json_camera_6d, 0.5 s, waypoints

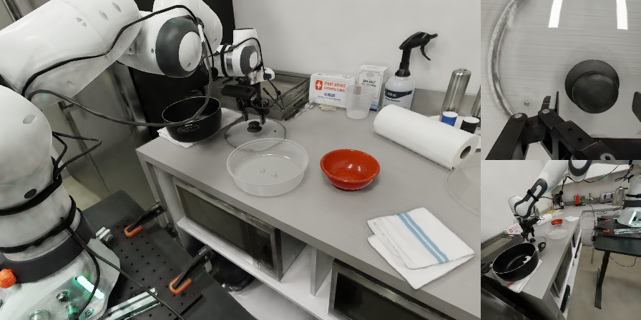R 56 -151 1120, 13 81 57, -79 -26 55, 72. Camera 578, -12 -81 -57
{"arm": {"position": [0.056, -0.151, 1.120], "rotation": [-0.597, 0.521, -0.610, -0.792, -0.261, 0.552], "gripper": 0.072}}

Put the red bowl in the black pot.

{"arm": {"position": [0.086, -0.172, 1.037], "rotation": [-0.601, 0.515, -0.611, -0.790, -0.271, 0.549], "gripper": 0.040}}
